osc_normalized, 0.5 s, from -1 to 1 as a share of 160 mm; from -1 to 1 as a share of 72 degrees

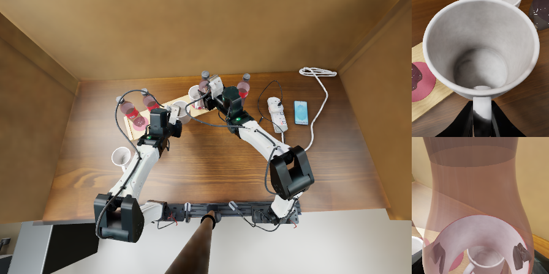R 512 57 244, 77 60 -22, 61 -79 -1, 58. L 396 190 150, 67 -18 -72, -25 -97 1, 13. Camera 56 25 879, 34 4 -94, 1 -100 -4

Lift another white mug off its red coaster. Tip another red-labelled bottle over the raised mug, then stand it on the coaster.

[0.017, 0.168, 0.056, 0.001, 0.005, 0.052, 0.64, -0.090, -0.045, 0.033, 0.000, 0.007, -0.066, 1.00]
